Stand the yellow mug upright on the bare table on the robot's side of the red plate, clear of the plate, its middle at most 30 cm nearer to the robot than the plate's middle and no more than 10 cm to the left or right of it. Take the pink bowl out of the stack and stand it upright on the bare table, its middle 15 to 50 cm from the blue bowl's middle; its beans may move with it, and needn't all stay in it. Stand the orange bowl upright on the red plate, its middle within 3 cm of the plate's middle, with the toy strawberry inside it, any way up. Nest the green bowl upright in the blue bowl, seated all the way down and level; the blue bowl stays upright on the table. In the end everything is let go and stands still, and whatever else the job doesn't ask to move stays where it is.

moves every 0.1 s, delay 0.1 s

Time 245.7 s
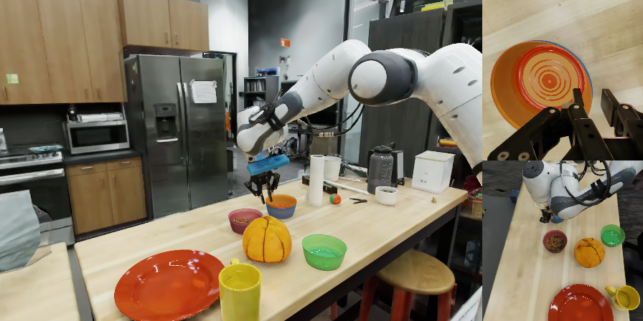C514 R522599494521598505406521475026e578492402

R499503502
R500502501
hold
hold
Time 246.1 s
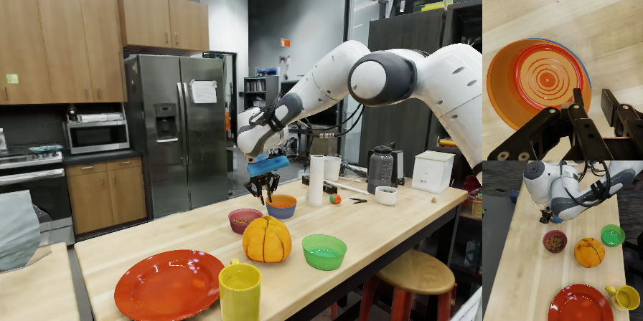C514 R522600494520598505406521474026e578492402

hold
hold
R500499500500501500474
R500499500500501500474
R500499500500501500477
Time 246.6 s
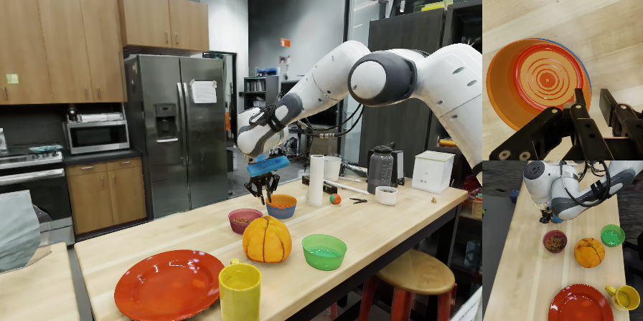C514 R522600494520598505406521474013e578492402

R500499500500500500487
hold
hold
hold
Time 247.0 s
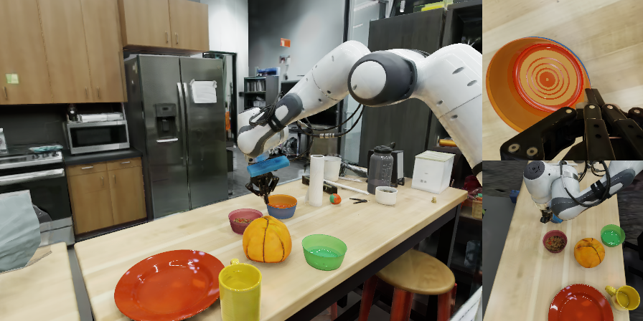C514 R522600494520598505406521475002e578492402

R500485500
R500470500
R500452500
R502438498
R503450497
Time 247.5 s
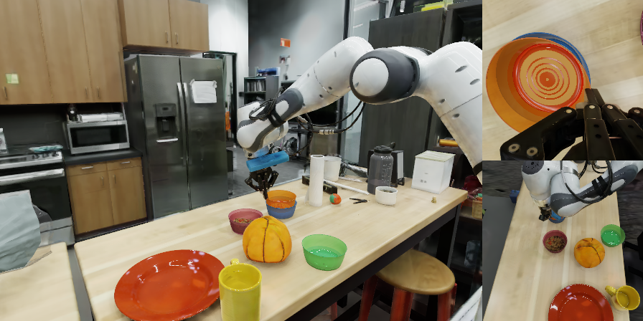C514 R521591495519598506405520476002e579490401

R503468496
R504487496
R503498496498498498498
R503500496498498498498
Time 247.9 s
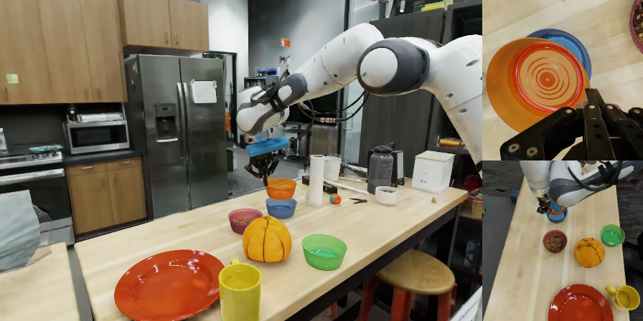C514 R521583495519598506405520477002e581487399

R503500497498498498498
R501500498
hold
hold
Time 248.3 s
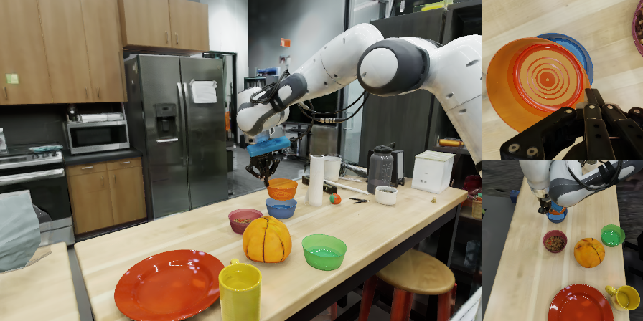C514 R522584494520598505405521475002e581487399

hold
R499499501
hold
hold
